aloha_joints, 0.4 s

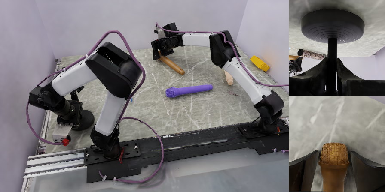R joints 25 157 138 -19 -1 0, 620 -14 19, 71 35 -61, 44 -90 -1, 63. L joints 62 69 33 -48 28 -105, 189 424 64, 46 -13 -88, 26 97 0, 17. Camera -489 273 687, 75 -13 -65, -18 -98 -1
[1.074, 1.198, 0.579, -0.831, 0.485, -1.839, 0.19, 0.435, 2.743, 2.401, -0.324, -0.018, -0.004, 0.72]

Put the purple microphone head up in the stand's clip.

[1.070, 1.198, 0.573, -0.826, 0.513, -1.837, 0.00, 0.442, 2.620, 2.397, -0.456, -0.010, -0.011, 0.73]
